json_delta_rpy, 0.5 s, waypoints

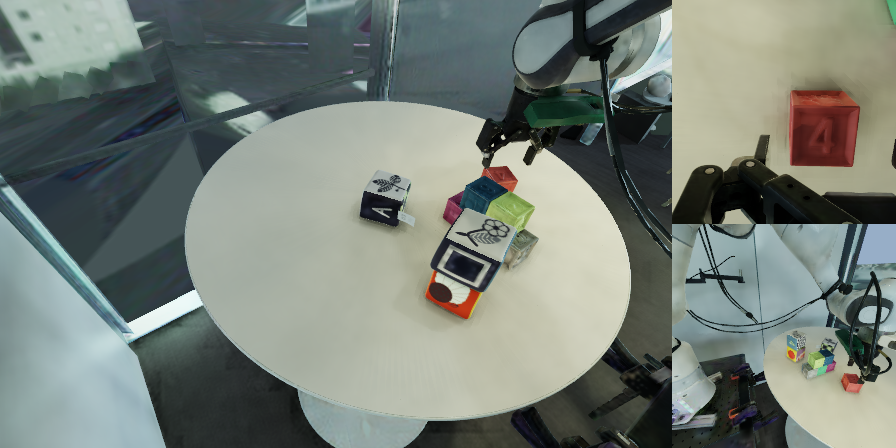R 623 -181 82, 0 1 -100, 44 90 0, 87. Camera 319 455 523, 58 -39 -71, -56 -83 0

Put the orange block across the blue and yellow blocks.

{"arm": {"position": {"x": 3.1, "y": -2.1, "z": -46.3}, "rotation": {"roll": -0.2, "pitch": -0.2, "yaw": 0.0}, "grip": 1.00}}
